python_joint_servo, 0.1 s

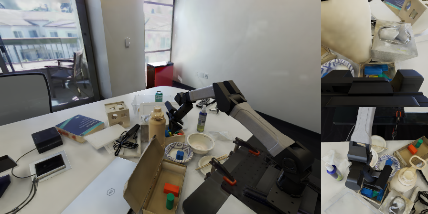R joints -13 164 133 -45 -38 -71, 562 -54 68, 33 56 -76, 88 -47 4, 44. Camera 45 524 637, 65 -60 -47, -67 -74 3
arm.servo_j([-0.225, 2.854, 2.320, -0.783, -0.672, -1.232])
arm.gripper.move(0.044)

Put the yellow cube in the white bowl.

arm.servo_j([-0.216, 2.897, 2.343, -0.759, -0.656, -1.225])
